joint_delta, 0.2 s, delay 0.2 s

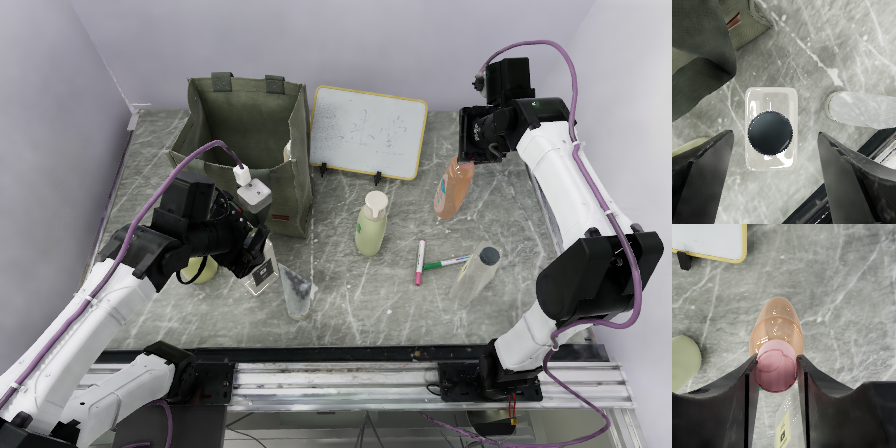R joints 6 97 96 -54 4 5, 410 -269 231, 58 0 -81, -1 -100 0, 30. L joints -22 55 50 -42 16 16, 222 170 186, 50 -51 -70, -71 -71 1, 70. Camera -126 34 852, 51 -4 -86, -1 -100 4

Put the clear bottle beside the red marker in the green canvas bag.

R500515574461501498470 L503492443575500497500
